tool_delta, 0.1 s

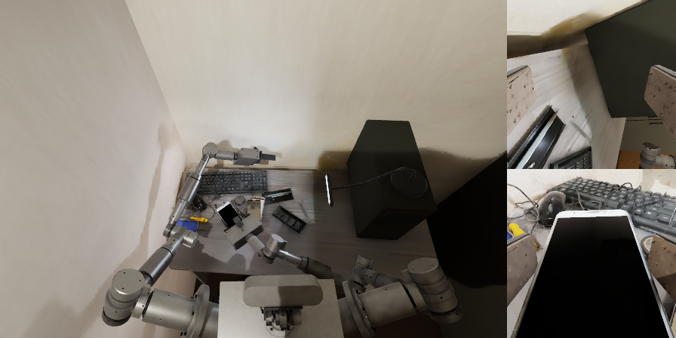R -135 1150 475, -54 41 73, 81 2 59, 77. L 47 1053 724, 94 34 10, 35 -88 -33, 77. Camera 1230, -2 84 54, 100 3 0

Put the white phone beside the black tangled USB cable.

R496472494505500496487 L500500500500500500501
